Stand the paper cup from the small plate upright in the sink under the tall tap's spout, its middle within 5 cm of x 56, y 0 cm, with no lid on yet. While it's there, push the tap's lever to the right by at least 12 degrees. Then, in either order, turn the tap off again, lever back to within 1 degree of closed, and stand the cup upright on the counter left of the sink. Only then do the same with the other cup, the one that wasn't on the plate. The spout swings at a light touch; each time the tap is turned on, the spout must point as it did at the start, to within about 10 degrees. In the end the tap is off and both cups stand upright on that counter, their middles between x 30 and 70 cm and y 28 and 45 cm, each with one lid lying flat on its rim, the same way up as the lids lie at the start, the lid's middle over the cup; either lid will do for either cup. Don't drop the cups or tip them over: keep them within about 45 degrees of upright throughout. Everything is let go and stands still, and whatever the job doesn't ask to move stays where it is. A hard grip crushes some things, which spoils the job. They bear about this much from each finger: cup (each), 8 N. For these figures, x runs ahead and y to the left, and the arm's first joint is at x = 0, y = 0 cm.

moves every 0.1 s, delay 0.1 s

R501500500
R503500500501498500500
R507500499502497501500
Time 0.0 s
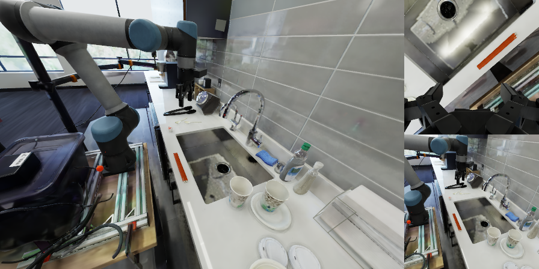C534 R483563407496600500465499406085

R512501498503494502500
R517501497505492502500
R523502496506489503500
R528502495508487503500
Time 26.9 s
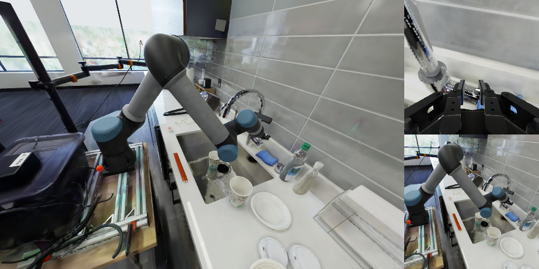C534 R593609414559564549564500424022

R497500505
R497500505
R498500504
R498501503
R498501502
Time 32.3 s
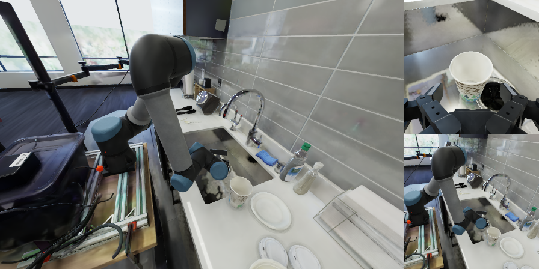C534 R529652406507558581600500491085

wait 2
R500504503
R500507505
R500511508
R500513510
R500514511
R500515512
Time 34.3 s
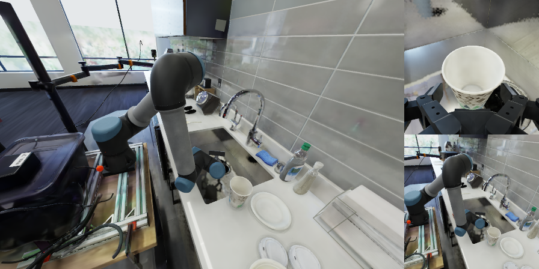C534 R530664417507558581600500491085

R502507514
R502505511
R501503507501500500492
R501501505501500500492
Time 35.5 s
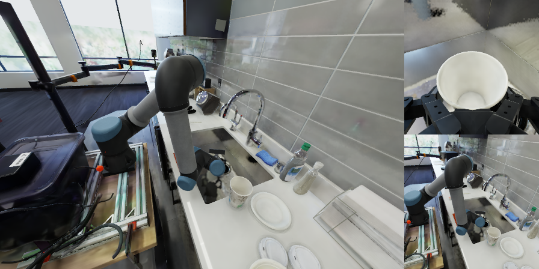C534 R530663421507558581600500491077

R485446516500498500500
R477441526
R468438536500497500500
R461436544500497500500
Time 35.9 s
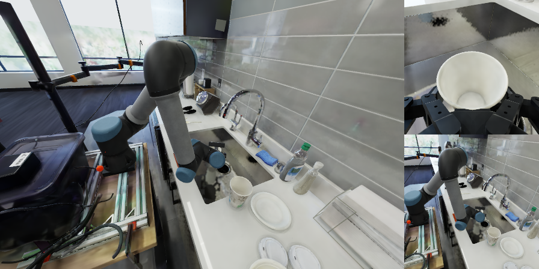C534 R527650425506558581600500493077

R457436548500496500500
R466451538500497500500
R465451539500497500500
R464450541500497500500
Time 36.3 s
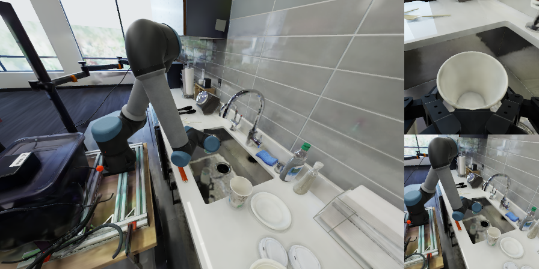C534 R518636436504558582600500495077

R460445545500497500500
R457441548500496500500
R455440550501496500500
R459445545501497500500
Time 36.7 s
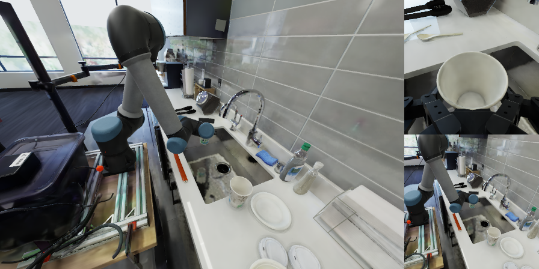C534 R509623447501558582600500498077

R463451540500497500500
R473466529
R482478518
R489488510
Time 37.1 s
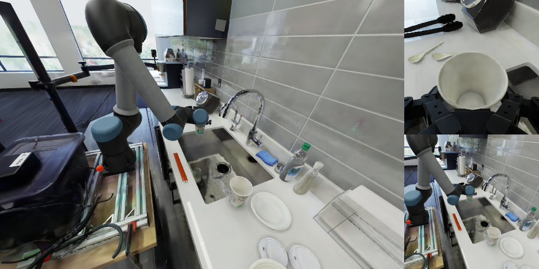C534 R501613456500558582600500500077

R494494505
R497497502
R498498500
hold
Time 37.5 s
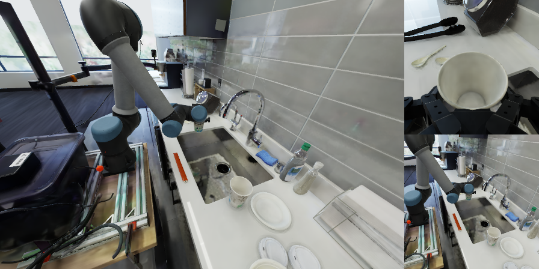C534 R500611457499558582600500501077

hold
hold
hold
hold
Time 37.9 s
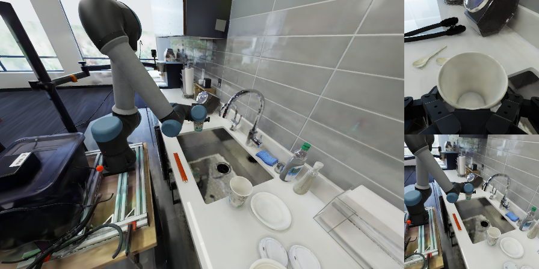C534 R500611457499558582600500501077

hold
R501502505
R500504518500499500500
R499508538499497500500
R495512561499496500500
R489515581499495500500
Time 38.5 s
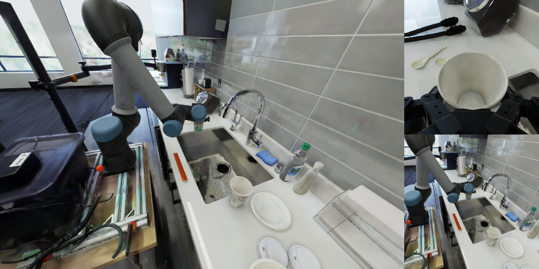C534 R499612462498558581600500502077

R481517595500494500500
R473518600501494500500
R469516593501495500500
R471513574502496500500
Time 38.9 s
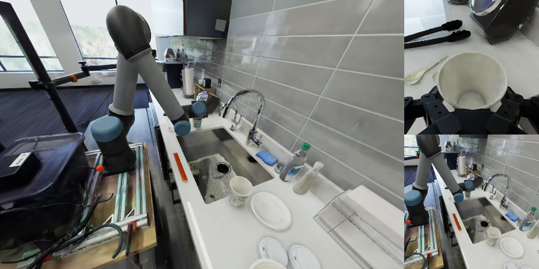C534 R495616484495558581600500507077

R478509551501497500500
R486505531
R493503517
R497501509
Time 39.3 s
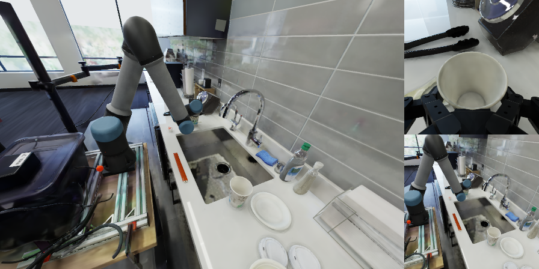C534 R490618495493558581600500509077

R499501505
R499501503
R500500502
hold
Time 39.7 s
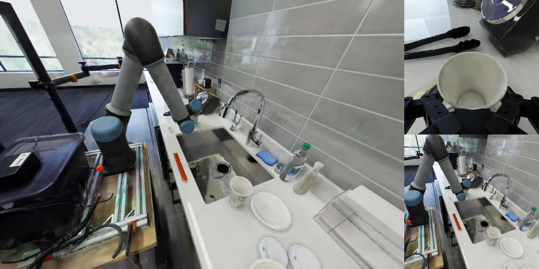C534 R490618496492558581600500509077

hold
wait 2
R500504499
R500507499
R500510497
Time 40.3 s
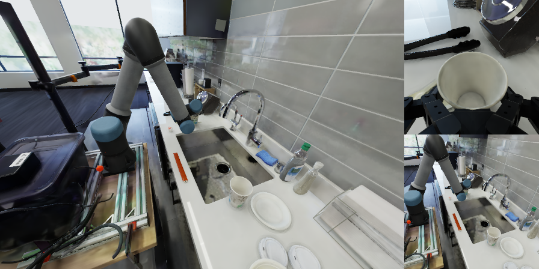C534 R490619497492558581600500509077

R500511495
R500510494
R500509493
R500507494
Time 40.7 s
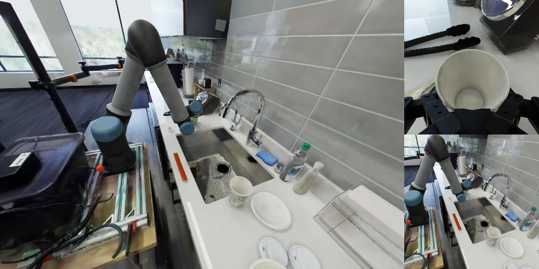C534 R490621496492558581600500509077

R500505496
R500503497501500500508
R499502498501500500508
R499501498501500501508
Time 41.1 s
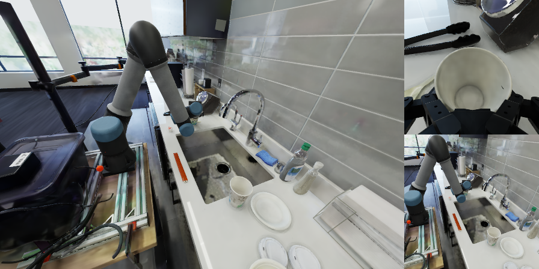C534 R490622495492558581600500509077

R499501498500500501508
R500495490
R501490482
R502483473
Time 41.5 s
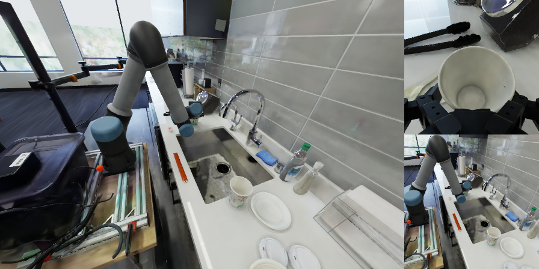C534 R490622494492558581600501509085

R503479468
R503474461
R502471457500501499500
R499466448500504499500
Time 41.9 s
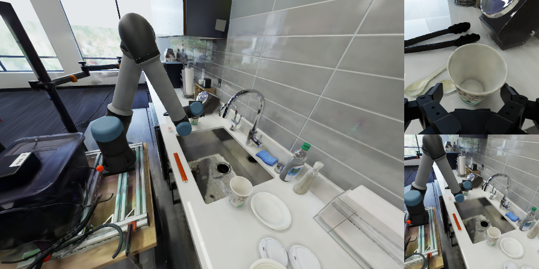C534 R491617485492558581600501509085

R496461441500506499500
R492457434500508500500
R489454429500510500500
R488457434500510500500
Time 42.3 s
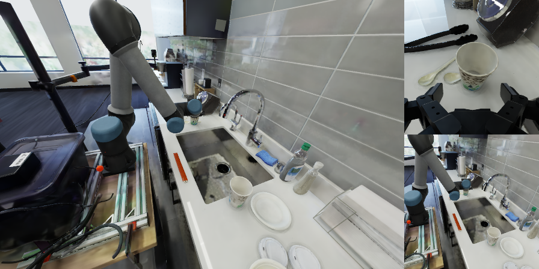C534 R490608471496558582600500504085

R489462441500509500500
R491473458500507499500
R494483473500504499500
R496490486
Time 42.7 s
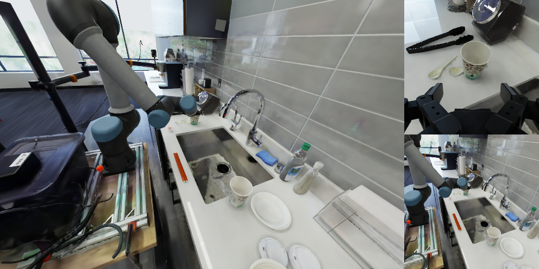C534 R488599458502558582600500497085

R498495493
R499497497
R499498499
hold
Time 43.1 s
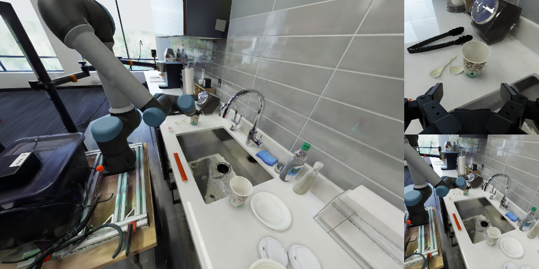C534 R487598456503558582600500496085

hold
hold
R506501496500501500500
R521501483500505501500
R544502462500510501500
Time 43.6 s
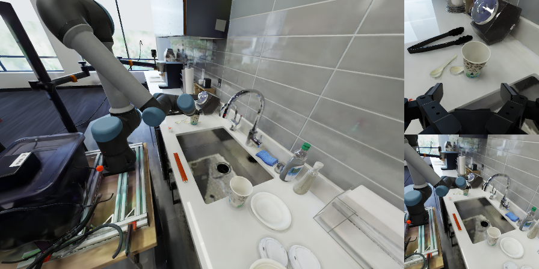C534 R488598455504558582600500496085

R569502434500517500500
R591504402500523500500
R576503414500520500500
R584505389500524500500
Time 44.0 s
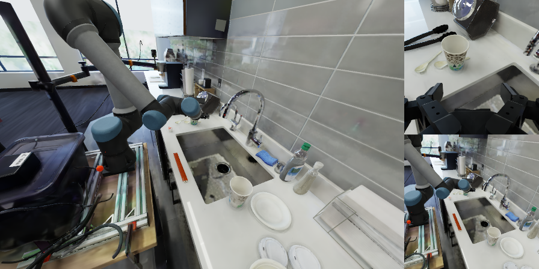C534 R504598439515557580598500482085

R561504414500518500500
R568506384500523500500
R550505409500517500500
R555508374500523500500
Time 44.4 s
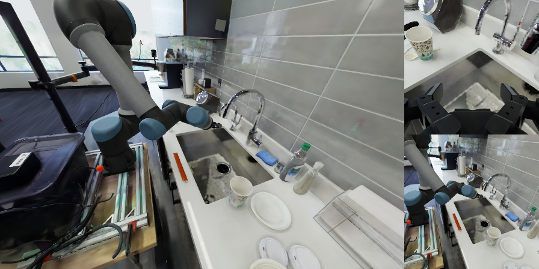C534 R521599416529557577594500465085

R541506401500518500500
R542509367500523500500
R530507396500518500500
R527510365500522500500
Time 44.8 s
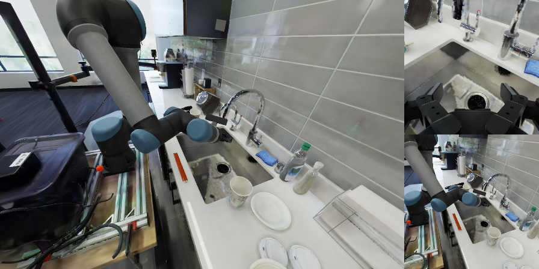C534 R532601385543557570585500448085

R518508395500517500500
R512511370500521500500
R503513357500523500500
R500511383500519500500
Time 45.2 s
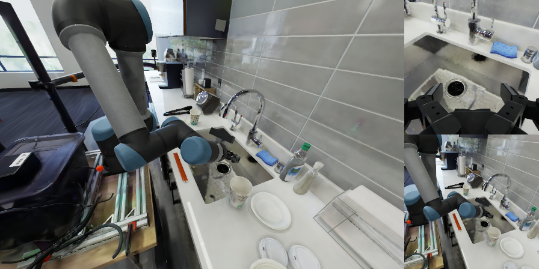C534 R536603360553557563577500436085

R493511380500519500500
R488511393500517501500
R487509412500514501500
R490507437500510501500
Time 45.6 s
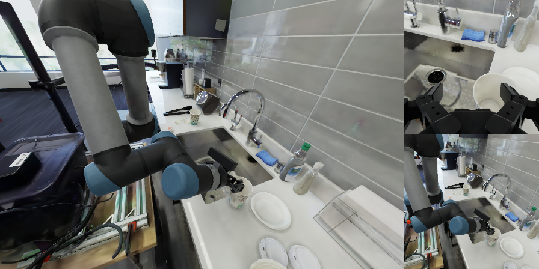C534 R534605332562557554566500425085

R493505461500506500500
R496503479
R498502489
R500502495
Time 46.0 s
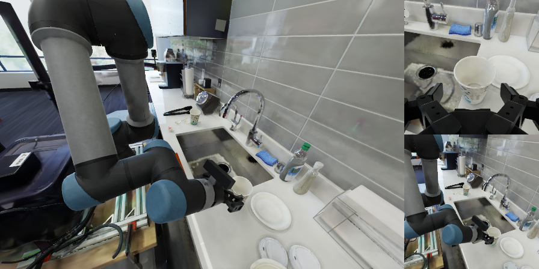C534 R532606323564557551562500421085

R501501497
R501501498
hold
hold
